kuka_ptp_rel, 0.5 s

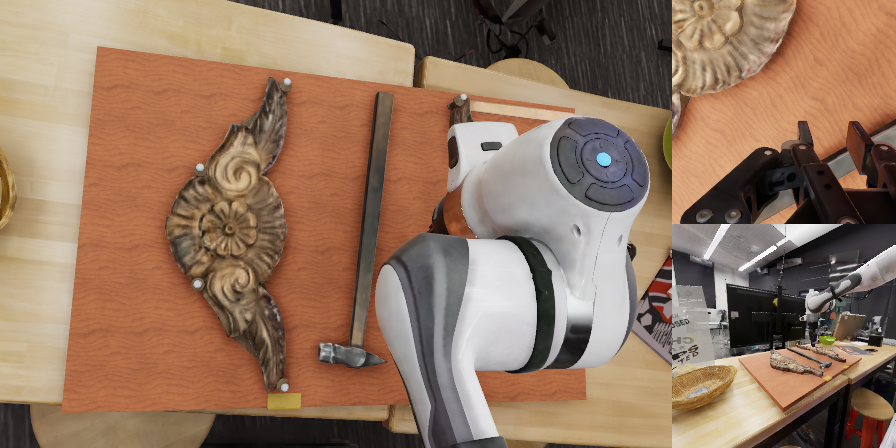R joints 5 -7 -12 -122 -7 113 -50, 502 -86 123, -5 -10 -99, -71 71 -4, 33. Camera 449 193 732, 12 -24 -96, -5 -97 24

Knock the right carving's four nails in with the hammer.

PTP_REL {A1 -2.56, A2 -2.44, A3 1.58, A4 -2.81, A5 2.52, A6 1.59, A7 32.42}
GRIP(33.3)
